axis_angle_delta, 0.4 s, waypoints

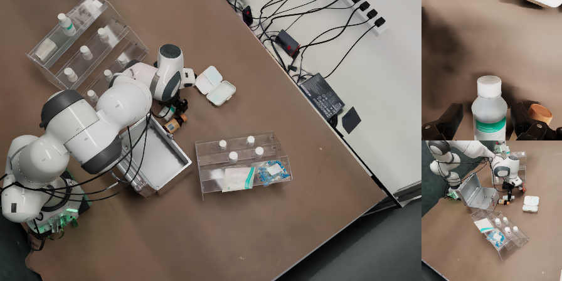R 515 73 17, -17 -6 -98, 35 -94 0, 62. Camera 299 -515 1493, 18 25 -95, 82 -58 0

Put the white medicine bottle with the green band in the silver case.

position: 0.1 0.1 0.3; rotation: -0.71 -0.54 -0.46 0.5; gripper: 1.2
